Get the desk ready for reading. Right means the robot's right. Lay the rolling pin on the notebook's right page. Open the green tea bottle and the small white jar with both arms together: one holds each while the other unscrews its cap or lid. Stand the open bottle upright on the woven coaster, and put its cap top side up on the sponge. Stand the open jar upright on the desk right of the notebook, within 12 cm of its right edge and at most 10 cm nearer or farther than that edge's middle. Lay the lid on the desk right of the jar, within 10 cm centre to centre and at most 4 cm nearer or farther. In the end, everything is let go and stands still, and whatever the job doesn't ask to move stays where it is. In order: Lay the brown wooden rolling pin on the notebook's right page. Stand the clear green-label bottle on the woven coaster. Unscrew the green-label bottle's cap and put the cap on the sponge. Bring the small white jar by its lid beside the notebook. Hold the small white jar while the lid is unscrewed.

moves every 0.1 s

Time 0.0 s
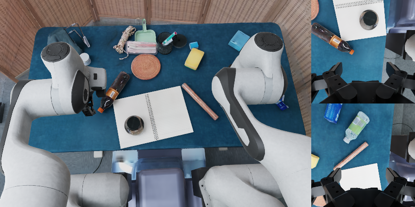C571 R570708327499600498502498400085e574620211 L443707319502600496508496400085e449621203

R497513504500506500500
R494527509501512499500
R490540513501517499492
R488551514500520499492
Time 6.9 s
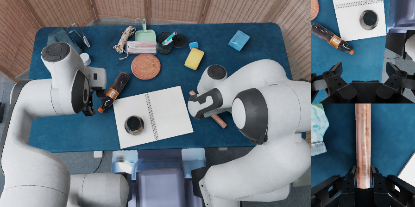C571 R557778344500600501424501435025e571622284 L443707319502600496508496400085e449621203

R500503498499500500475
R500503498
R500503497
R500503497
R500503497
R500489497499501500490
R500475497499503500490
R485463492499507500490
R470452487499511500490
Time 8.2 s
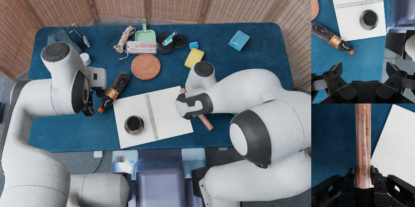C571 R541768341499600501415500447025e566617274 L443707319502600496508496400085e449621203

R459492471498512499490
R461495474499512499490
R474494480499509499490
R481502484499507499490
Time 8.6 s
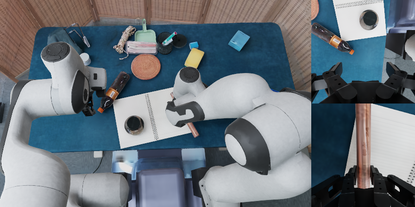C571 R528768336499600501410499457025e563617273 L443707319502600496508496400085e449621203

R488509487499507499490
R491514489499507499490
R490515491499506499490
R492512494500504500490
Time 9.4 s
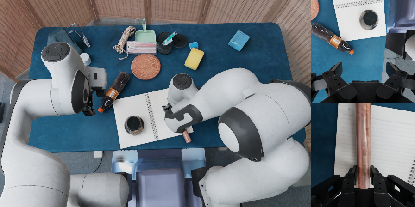C571 R524776332499600500407499464025e561620280 L443707319502600496508496400085e449621203

R500506501
R500506501500501499490e490503503
R499504501e489502500
hold
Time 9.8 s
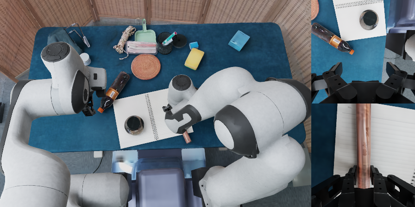C571 R525778332501600500407501464025e559621281 L443707319502600496508496400085e449621203

hold
hold
hold
hold
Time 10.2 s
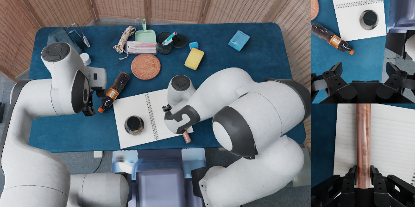C571 R525778332501600500407501464025e558621281 L443707319502600496508496400085e449621203

R497493507
R494484514
R491485522
R490487526
R491491523
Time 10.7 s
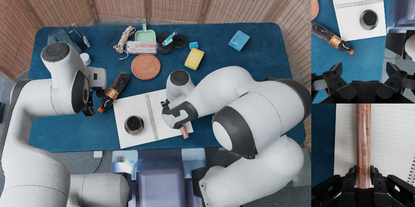C571 R522775338500600502406501465024e558621281 L443707319502600496508496400085e449621203

R493495517
R495497511
R497500507
R499502504
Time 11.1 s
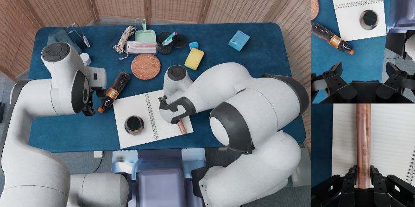C571 R520776342500600502406501466024e557623284 L443707319502600496508496400085e449621203

R500503503e493503502
R501504503e492503502
R499504504
R497502503
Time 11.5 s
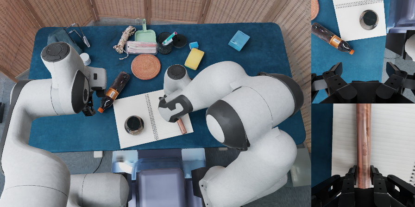C571 R521778343501600501406501466025e556624285 L443707319502600496508496400085e449621203

R500500500500500500490
hold
hold
hold
R500500500500500500525
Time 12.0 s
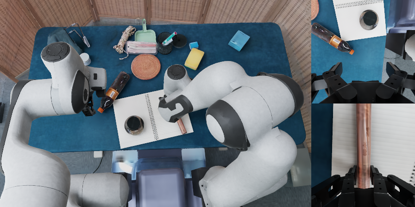C571 R521778343501600501406501466024e556624285 L443707319502600496508496400085e449621203

R500500500500500500525
R500500500500500500525
R500499500500500500518
R501481501500500500510
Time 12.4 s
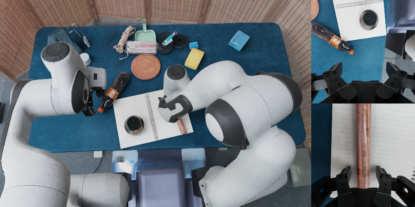C571 R521778343501600500406501466049e556624286 L443707319502600496508496400085e449621203

R503463501
R517457499498496498506
R531455495496492496506
R542458491494490494505
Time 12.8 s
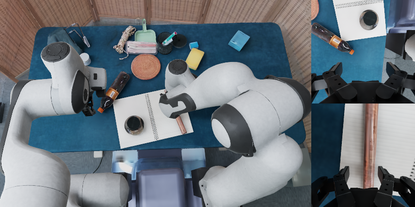C571 R525771346503600500407503463055e558621281 L443707319502600496508496400085e449621203

R537468489494491496500
R540475485493491496506
R543480484493490495506
R548481483492489495505
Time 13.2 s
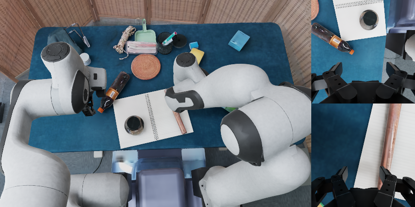C571 R536766346508600495411505455061e562618276 L443707319502600496508496400085e449621203

R541483485493490496500
R543483486493489495506
R545483486493489495506
R549483486492488494506
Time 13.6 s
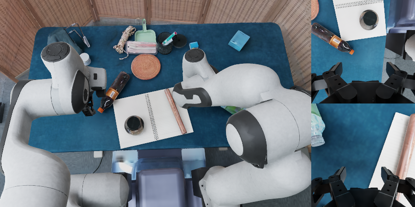C571 R548764345514599490416507447067e565617274 L443707319502600496508496400085e449621203

R541484487493490496500
R542484487493489496506
R543483486492489496506
R547483486491488495500
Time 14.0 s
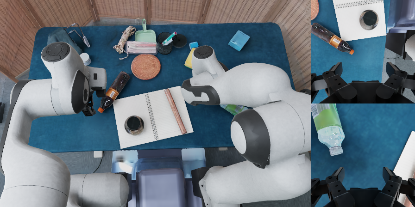C571 R561762344519597486421507439073e568617273 L443707319502600496508496400085e449621203

R539484487493490496500
R540484489492490497506
R542485489491489497506
R546485488490488496500
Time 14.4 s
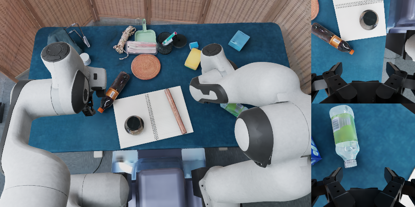C571 R573760343525595482427506432079e570616272 L443707319502600496508496400085e449621203

R538486490492490497500
R536490489492491497505
R532493489492491498505
R531496488492491498500
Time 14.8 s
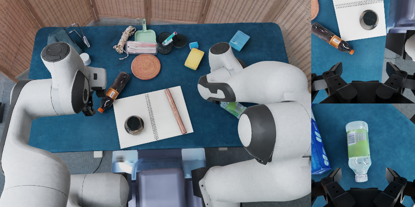C571 R584759342530593479433505426084e572616272 L443707319502600496508496400085e449621203

R528498489492492498500
R522499490493494499500
R514502491494495499500
R509504491495496500500
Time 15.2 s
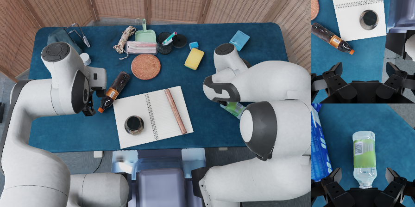C571 R591760341532592477437503423084e573617274 L443707319502600496508496400085e449621203

R506505492495497500500
R505506493496498500500
R505507494497498500500
R505507494497498500500
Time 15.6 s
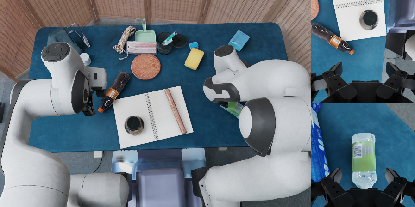C571 R592763339533591475438501422084e573618276 L443707319502600496508496400085e449621203

R504507495
R502504497
R501502498
hold
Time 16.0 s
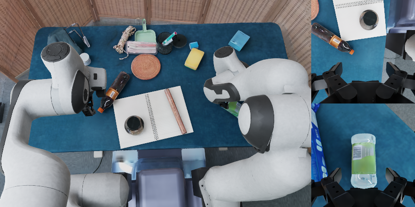C571 R593764339534590474438500421084e573618277 L443707319502600496508496400085e449621203

R501498499
R501498499
R500498498
R500498498
R500498498
R500498498
R500498498
